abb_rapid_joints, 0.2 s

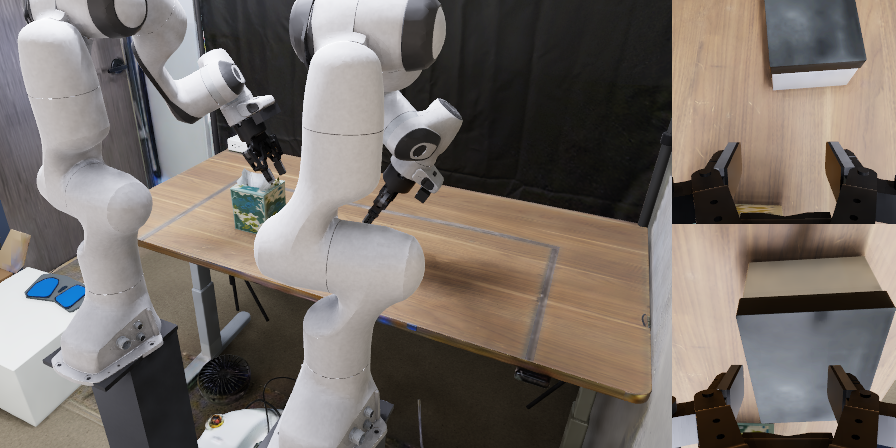R joints 9 8 -3 -135 44 133 14, 486 -110 142, -5 50 -87, -100 -8 2, 50. L joints -8 -2 10 -137 -39 128 69, 481 164 203, 1 -50 -86, -100 -5 2, 50. Camera -606 -544 764, 79 38 -48, 44 -90 0
T_ROB_R: MoveAbsJ [9.1,7.6,-2.8,-134.7,43.9,133.1,13.9], vmax, fine, tool0;
T_ROB_R: g_MoveTo 50.3;
T_ROB_L: MoveAbsJ [-8.3,-2.0,9.5,-137.1,-39.3,127.9,69.1], vmax, fine, tool0;
T_ROB_L: g_MoveTo 50.3;

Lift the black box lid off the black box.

T_ROB_R: MoveAbsJ [7.2,6.7,-4.1,-136.6,43.9,132.3,8.8], vmax, fine, tool0;
T_ROB_R: g_MoveTo 50.4;
T_ROB_L: MoveAbsJ [-10.8,-3.5,7.1,-142.9,-44.4,135.2,68.9], vmax, fine, tool0;
T_ROB_L: g_MoveTo 50.4;
